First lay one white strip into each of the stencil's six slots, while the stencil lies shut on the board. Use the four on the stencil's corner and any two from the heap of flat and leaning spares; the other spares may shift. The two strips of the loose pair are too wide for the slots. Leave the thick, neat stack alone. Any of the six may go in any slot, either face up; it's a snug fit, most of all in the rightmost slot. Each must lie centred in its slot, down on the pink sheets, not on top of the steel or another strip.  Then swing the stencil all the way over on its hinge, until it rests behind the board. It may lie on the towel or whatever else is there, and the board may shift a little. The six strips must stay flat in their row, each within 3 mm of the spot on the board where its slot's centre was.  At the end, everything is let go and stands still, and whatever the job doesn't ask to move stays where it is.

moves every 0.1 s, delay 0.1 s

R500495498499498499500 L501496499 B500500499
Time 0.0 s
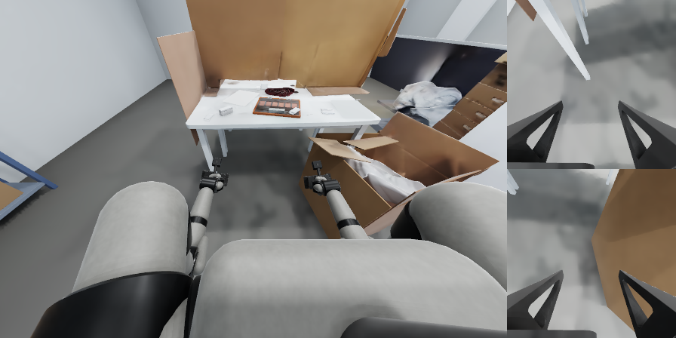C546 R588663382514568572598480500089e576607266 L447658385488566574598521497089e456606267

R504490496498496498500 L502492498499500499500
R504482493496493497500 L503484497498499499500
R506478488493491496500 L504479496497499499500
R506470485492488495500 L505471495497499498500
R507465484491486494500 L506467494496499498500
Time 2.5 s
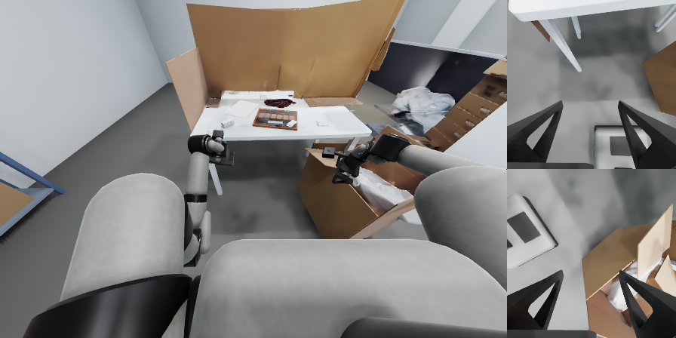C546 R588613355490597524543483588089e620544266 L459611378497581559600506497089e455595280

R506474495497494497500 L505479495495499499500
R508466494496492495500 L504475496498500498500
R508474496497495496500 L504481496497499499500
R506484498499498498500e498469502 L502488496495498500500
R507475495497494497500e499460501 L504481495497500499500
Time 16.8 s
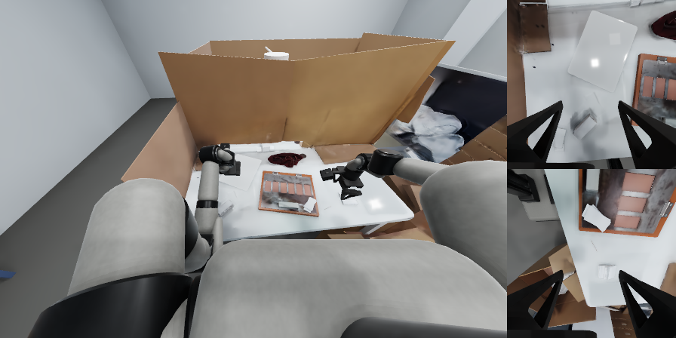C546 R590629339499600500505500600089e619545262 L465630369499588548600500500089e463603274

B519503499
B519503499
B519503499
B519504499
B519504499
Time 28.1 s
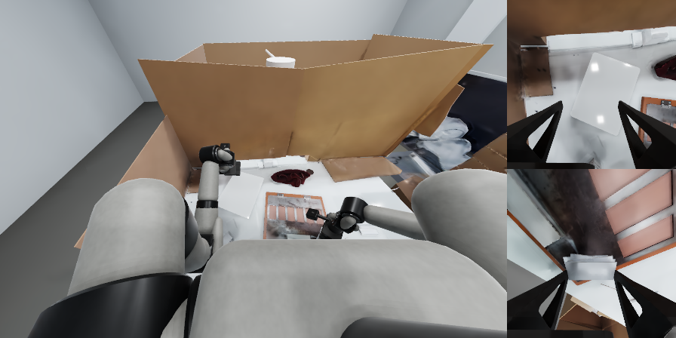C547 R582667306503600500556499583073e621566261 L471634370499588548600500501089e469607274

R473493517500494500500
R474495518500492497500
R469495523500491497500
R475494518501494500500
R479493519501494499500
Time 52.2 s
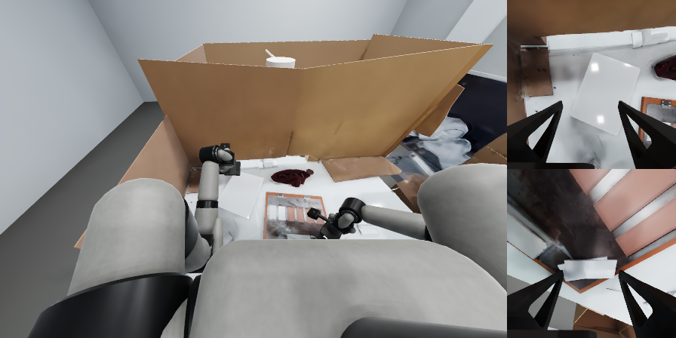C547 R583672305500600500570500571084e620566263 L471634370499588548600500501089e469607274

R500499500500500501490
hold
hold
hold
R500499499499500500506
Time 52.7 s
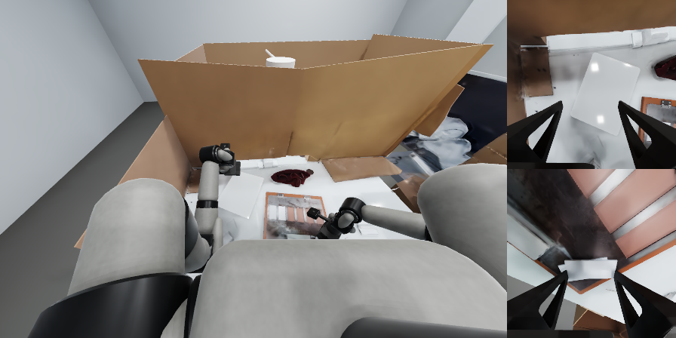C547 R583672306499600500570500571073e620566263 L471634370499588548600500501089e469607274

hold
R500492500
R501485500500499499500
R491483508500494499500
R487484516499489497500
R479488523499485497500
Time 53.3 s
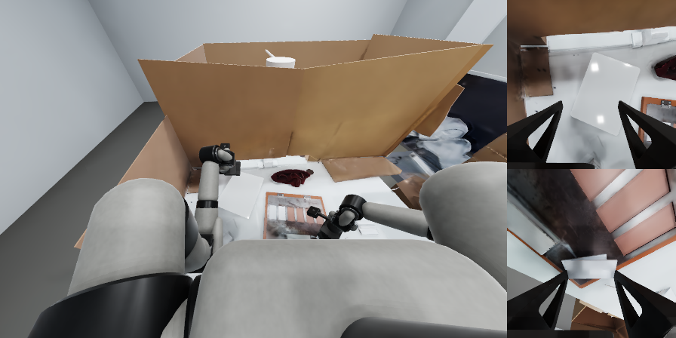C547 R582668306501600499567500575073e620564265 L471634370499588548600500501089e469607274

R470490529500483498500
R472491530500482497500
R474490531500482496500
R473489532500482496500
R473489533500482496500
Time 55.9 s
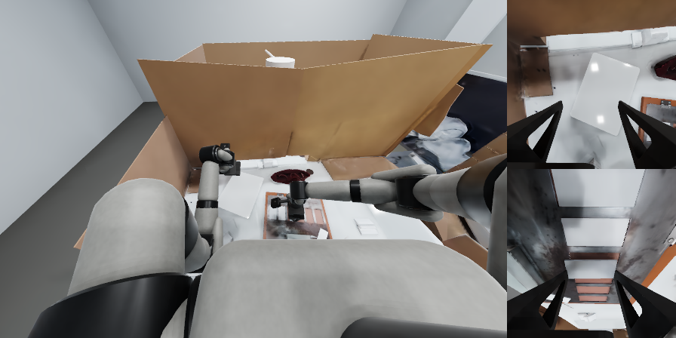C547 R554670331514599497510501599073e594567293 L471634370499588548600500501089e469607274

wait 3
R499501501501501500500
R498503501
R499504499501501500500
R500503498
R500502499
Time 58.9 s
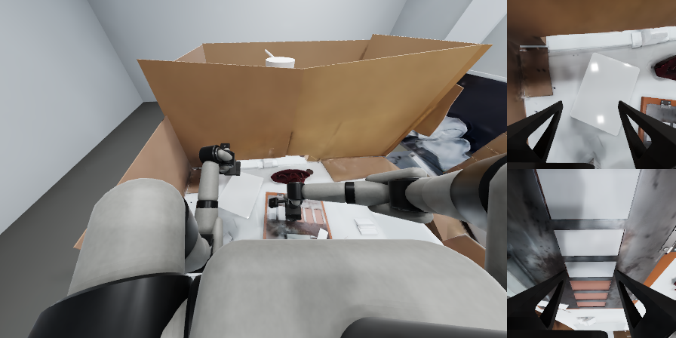C547 R551672333514599500511499599083e592569294 L471634370499588548600500501089e469607274

R505500499
R504500500
R503499500
hold
R501493500
R500487499
R510484490501505501500
R521484480501509502500
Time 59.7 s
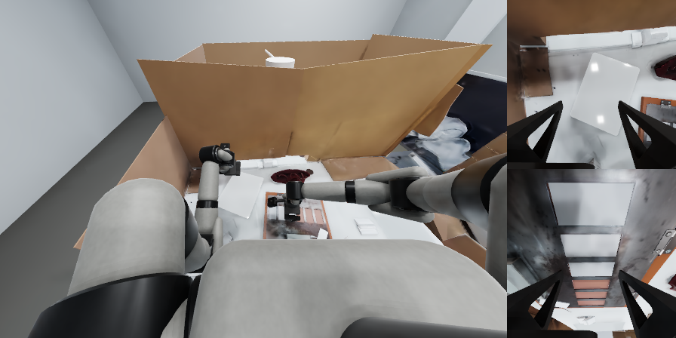C547 R549669332512599501511498599089e594569293 L471634370499588548600500501089e469607274

R530491473500511502500
R531497468499512503500
R527499469499512503500
R527498469500511502500
R527498468500511503500
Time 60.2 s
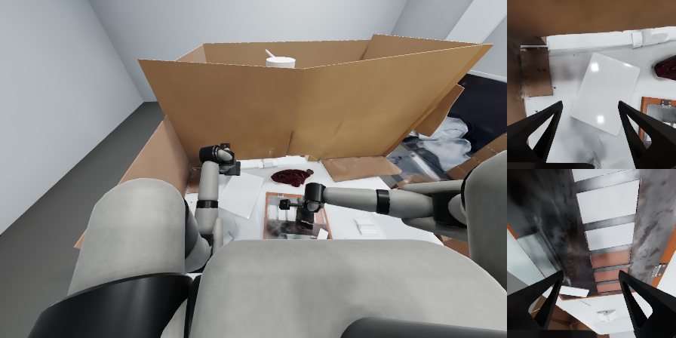C547 R561665321506600501529497596089e608567282 L471634370499588548600500501089e469607274

R526498469499511503500
R526499469499511503500
R522498471500510504500
R522499473500509503500
R516500481499507501500
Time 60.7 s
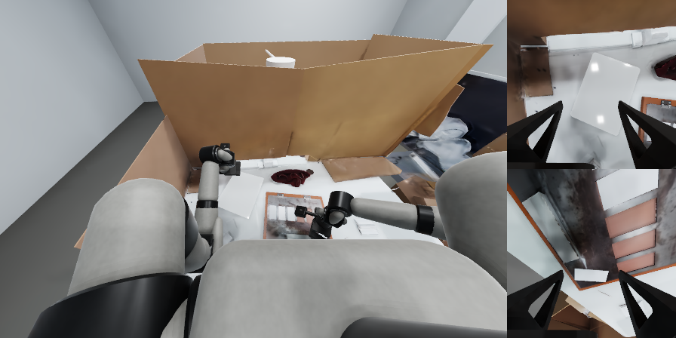C547 R572664308501600501547499589089e618563268 L471634370499588548600500501089e469607274

R512503488500505501500
R510506493501504502500
R508507492500504503500
R510506492499503501500
R507503496
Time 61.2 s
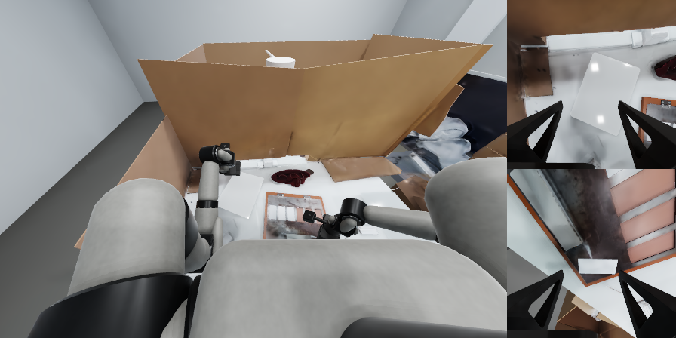C547 R578666302498600501553500585089e621560263 L471634370499588548600500501089e469607274

R504504500
R503505502
R503507502
R501506502
R500505502
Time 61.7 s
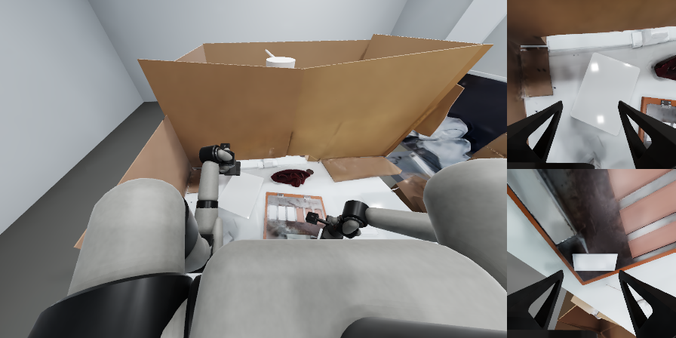C547 R581668302500600501554499584089e621560263 L471634370499588548600500501089e469607274

R499505502
R500503501
hold
hold
hold
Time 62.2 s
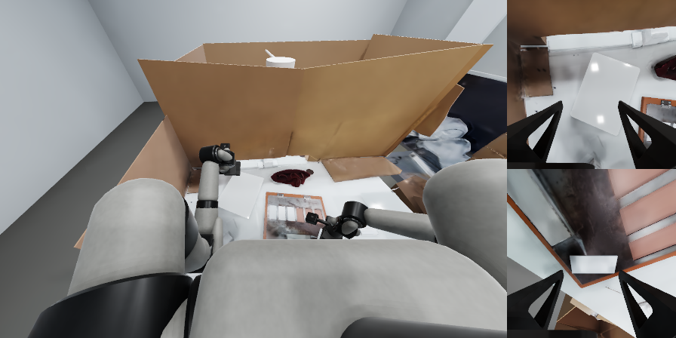C547 R581670303499600501554500584089e621562263 L471634370499588548600500501089e469607274

R499503502
R499506503
R499505503
R499504502
R501504502
R501502501
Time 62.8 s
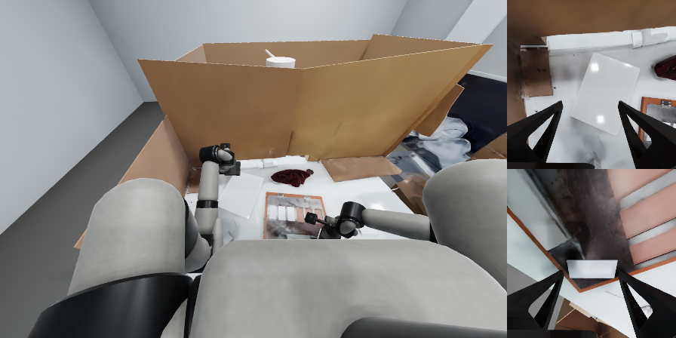C547 R581672304499600501554500584089e620563264 L471634370499588548600500501089e469607274

hold
hold
hold
R499499501501501500480
R499499501500501500480
R499499500500500501490
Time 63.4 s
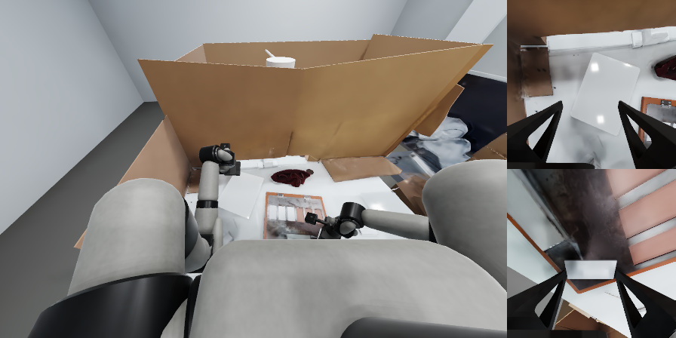C547 R582673304499600501554499584076e620563264 L471634370499588548600500501089e469607274

hold
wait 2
R500499499500500500507
hold
R501493500
R500487501
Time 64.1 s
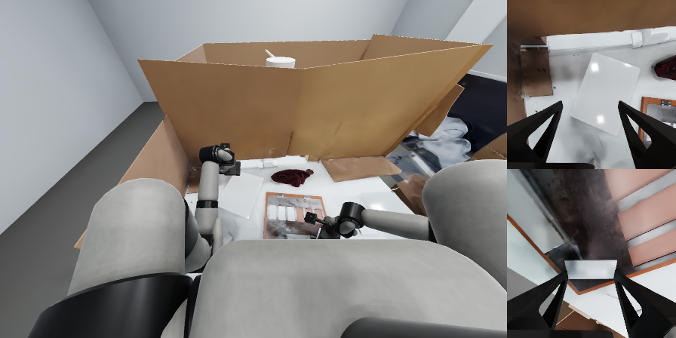C547 R581673304498600502554500584073e620563264 L471634370499588548600500501089e469607274

R496484510500495498500
R495483519499491496500
R489486529499487495500
R482488536500485495500
R484490537500484494500
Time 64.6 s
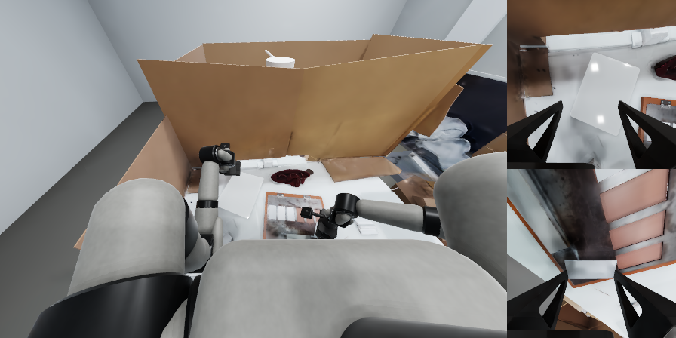C547 R577667310502600498542501591073e618561269 L471634370499588548600500501089e469607274

R484489538500484494500
R491492526501491496500
R490493525502491496500
R490496523500489495500
R492495524500490496500
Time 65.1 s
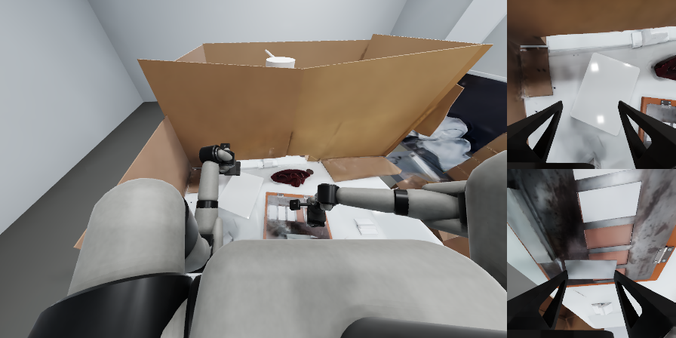C547 R571665322511599497522500598073e611562280 L471634370499588548600500501089e469607274

R486498523502493499500
R491504515501495498500
R492509506499496499500
R491507505500497499500
R495503505
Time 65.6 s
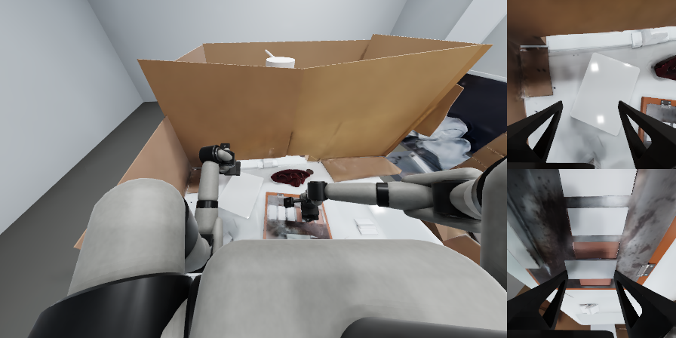C547 R567666330514599498512500599073e605562286 L471634370499588548600500501089e469607274

R497503503
R499505503
R499507501
R497506500
R498504502
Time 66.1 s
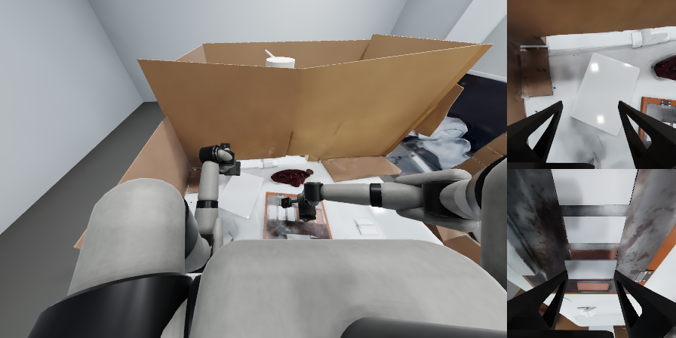C547 R565669330514599498511500599073e603564288 L471634370499588548600500501089e469607274

R499504503
R499502503
R499501502
R500500503
R500500503
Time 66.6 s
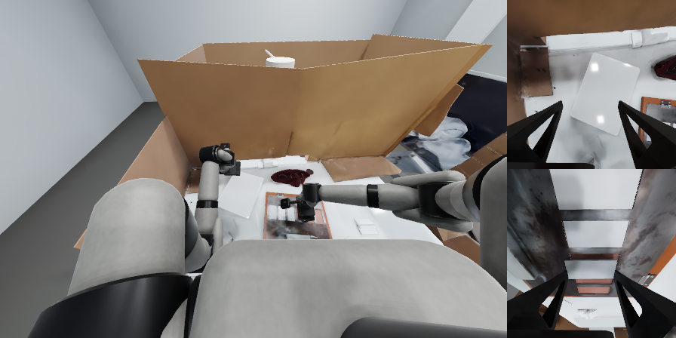C547 R564670330514599498511501599073e602566288 L471634370499588548600500501089e469607274

R500500503
R500499502
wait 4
R500501501
R499503501
R500503500
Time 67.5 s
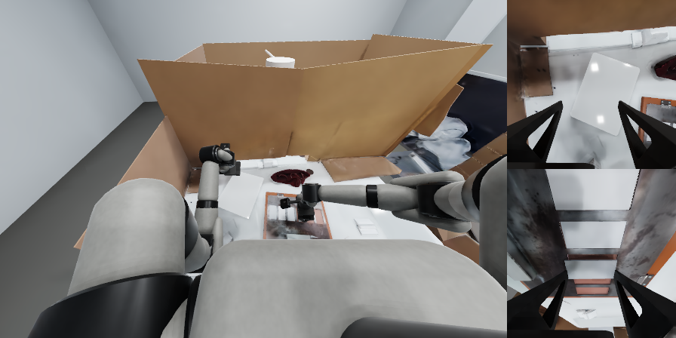C547 R564670331515599499511500599073e602566288 L471634370499588548600500501089e469607274

R499502500
R499502500
hold
R499501500
R499501501
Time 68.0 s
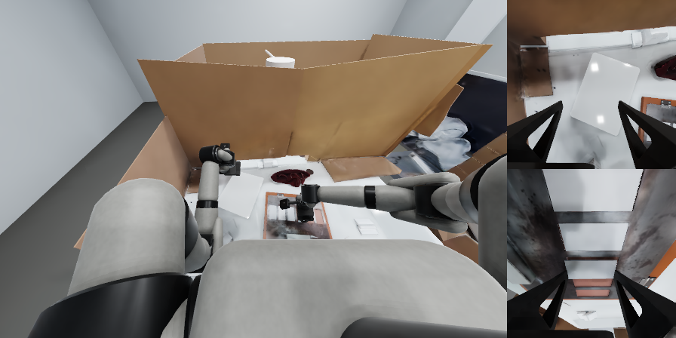C547 R564671331515599499511500599073e601567288 L471634370499588548600500501089e469607274

R499501502
R499501501
R498501501
R498501501
R497500501
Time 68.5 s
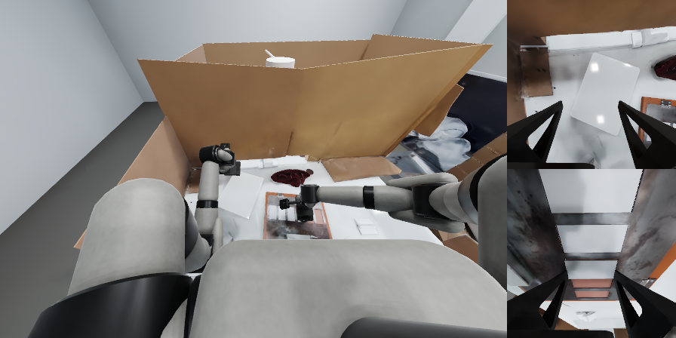C547 R564672331515599499511500599073e601568288 L471634370499588548600500501089e469607274

R497499501
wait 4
R498499500
R498499500
R497499500
R498499500
R497499500
R498499500
R498499500
hold
hold
R499499500500500500517
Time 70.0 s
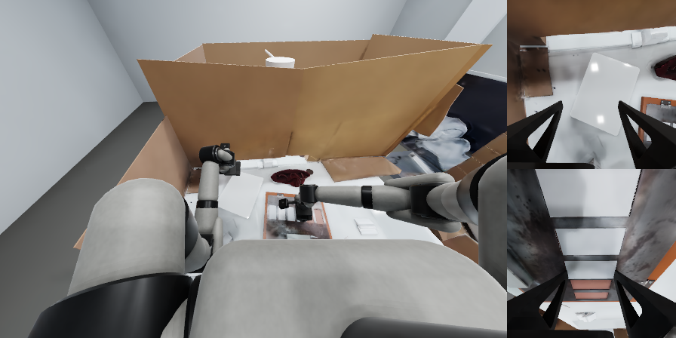C547 R563672332515599499511499599073e600568289 L471634370499588548600500501089e469607274

R499499500500500500517
R500499500500500500511
R504500499
R504500499
R503499499
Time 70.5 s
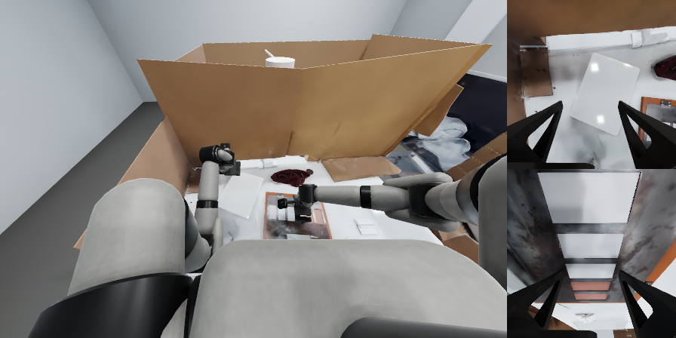C547 R562672332514599499511499599089e600568289 L471634370499588548600500501089e469607274

hold
R500493500
R499486500
R507480502500505501500
R515479503500511501500
R522480505501516500500
R522482505502517501500
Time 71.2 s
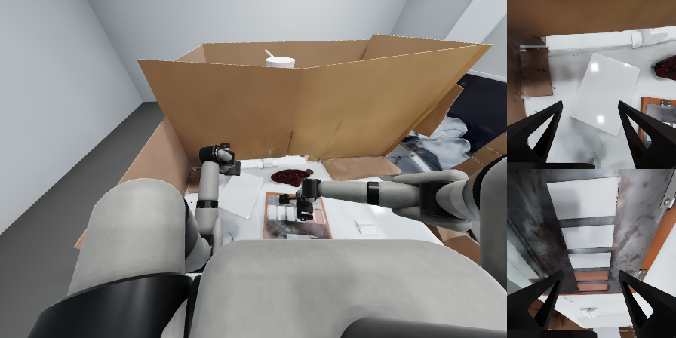C547 R563665333512599498520499598089e603565288 L471634370499588548600500501089e469607274

R521485503501517502500
R522488499500518501500
R522490500500518501500
R520493501500517502500
R521497500500518502500
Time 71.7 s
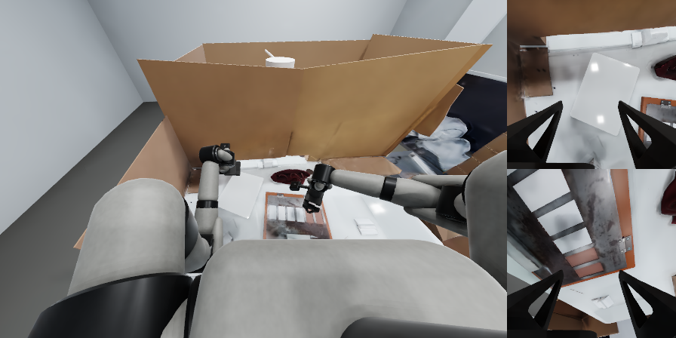C547 R573657337508600499549497587089e608565283 L471634370499588548600500501089e469607274

R521499499500518502500
R519500499500517502500
R519500498500517502500
R519500499500517502500
R519501499499517502500e502508494
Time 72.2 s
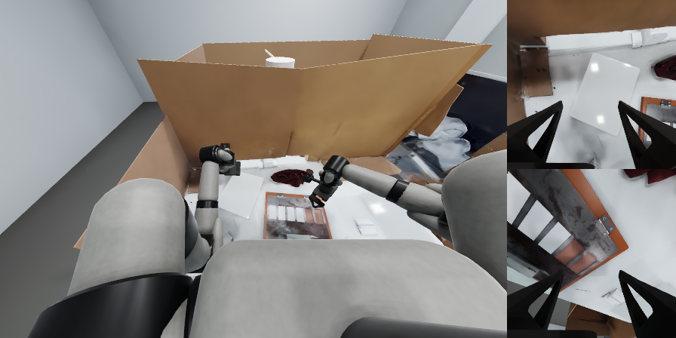C547 R584655341503600500576498565089e611571278 L471634370499588548600500501089e469607274

R511502496499510501500e501500498
R511500499499509500500
R512499501500511501500
R515500502500511501500
R506503496499506501500
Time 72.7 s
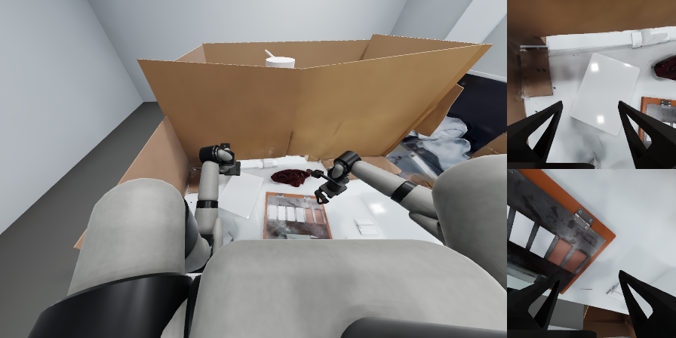C547 R590653343502600501586498551089e612573276 L471634370499588548600500501089e469607274

R504503495498505501500
R504501498499506501500e501495502
R507499501500507501500e502493503
R506497503501505500500
R507497504501504500500
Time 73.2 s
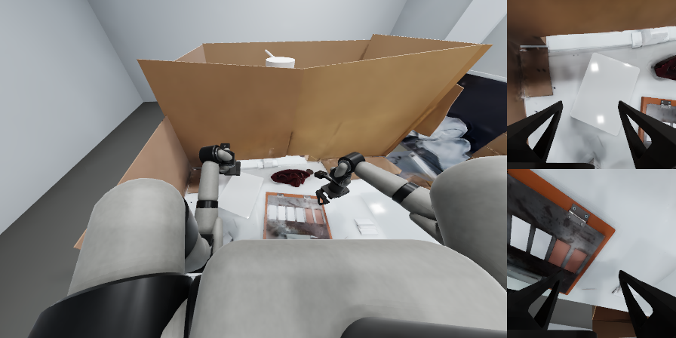C547 R591654342500600500591501542089e612574276 L471634370499588548600500501089e469607274

R505500501500504501500e501495502
R504502497499504501500e502493502
R504500499
R505496503
R504497502
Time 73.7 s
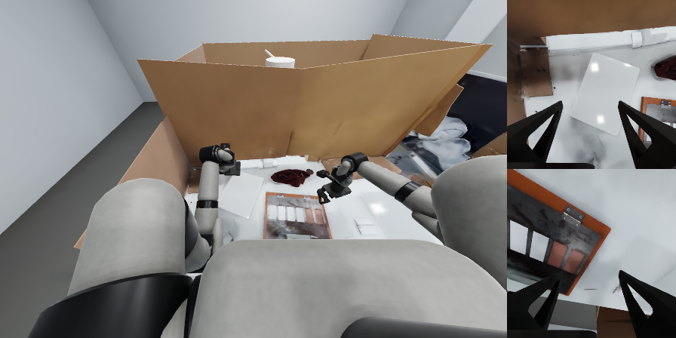C547 R593655342499600500593501538089e612574276 L471634370499588548600500501089e469607274

R503499501
R502499501
R502499501
R501498501
R501498501
